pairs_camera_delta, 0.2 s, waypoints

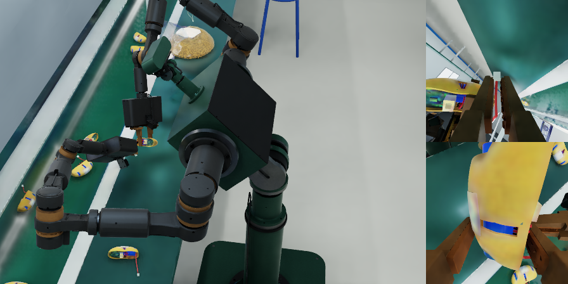R -228 -2 1940, 6 99 13, -65 14 -74, 36. L -266 36 1920, 53 10 84, -83 28 49, 5. Base. Camera 1331, 0 -79 -61

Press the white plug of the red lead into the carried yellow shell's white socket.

R: position x=-2 y=-2 z=+0 rotation rx=+0.0 ry=+0.9 rz=+0.7 grip=-7 | L: position x=-2 y=-5 z=-5 rotation rx=-1.6 ry=-3.0 rz=-7.8 grip=-3 | base forward=+0 left=+0 turn_left=+0.0
